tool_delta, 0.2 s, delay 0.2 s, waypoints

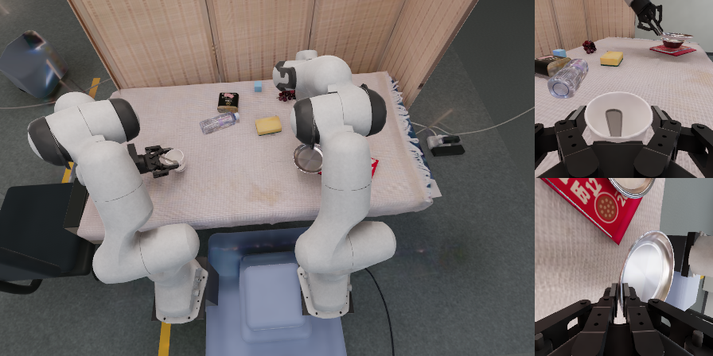R 159 1002 691, 6 75 -66, 10 -66 -74, 6. L -380 1035 628, 88 27 40, 41 0 -91, 68. Camera 1116, 0 89 46, 100 0 0

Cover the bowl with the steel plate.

R630506501497533467494 L500499500500500500499
